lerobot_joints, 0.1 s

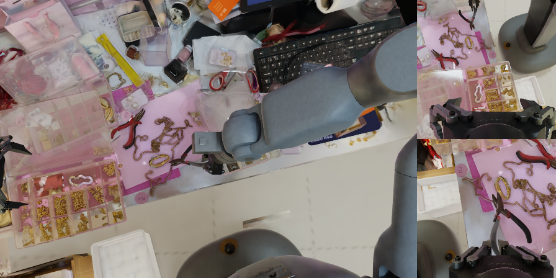R joints -122 -73 66 114 109 -22 5, 376 -3 56, 10 28 -96, 95 -32 0, 13. L joints 90 39 -49 -83 -50 -14 82, 436 355 286, -10 -27 -96, -94 33 1, 102. Camera 187 58 1074, 24 -9 -97, -37 -93 0
{"right_j1.pos": -121.8, "right_j2.pos": -73.0, "right_j3.pos": 66.4, "right_j4.pos": 113.8, "right_j5.pos": 108.5, "right_j6.pos": -22.4, "right_j7.pos": 5.0, "right_grip.pos": 13, "left_j1.pos": 89.8, "left_j2.pos": 39.2, "left_j3.pos": -49.2, "left_j4.pos": -83.3, "left_j5.pos": -50.0, "left_j6.pos": -14.1, "left_j7.pos": 82.1, "left_grip.pos": 98}

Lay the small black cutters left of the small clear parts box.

{"right_j1.pos": -125.9, "right_j2.pos": -74.4, "right_j3.pos": 65.7, "right_j4.pos": 113.2, "right_j5.pos": 107.7, "right_j6.pos": -20.3, "right_j7.pos": 7.7, "right_grip.pos": 0, "left_j1.pos": 89.8, "left_j2.pos": 39.2, "left_j3.pos": -49.2, "left_j4.pos": -83.3, "left_j5.pos": -50.0, "left_j6.pos": -14.1, "left_j7.pos": 82.1, "left_grip.pos": 99}
